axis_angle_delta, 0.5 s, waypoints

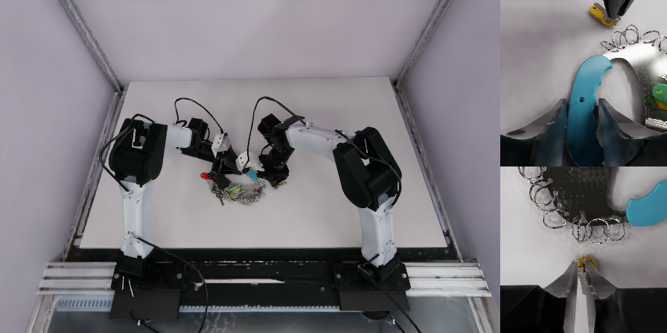R 291 -47 33, -22 38 -90, 96 26 -12, 3. L 354 62 20, -20 -95 -22, -98 19 5, 28. Camera -115 -1 853, 49 3 -87, 0 -100 -3

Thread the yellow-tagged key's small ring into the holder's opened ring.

right position: -0.4 0.6 1.0; rotation: 0.74 0.63 0.24 2.2; gripper: 0.0
left position: 0.7 1.2 -0.9; rotation: 0.83 -0.39 0.39 4.9; gripper: 0.0
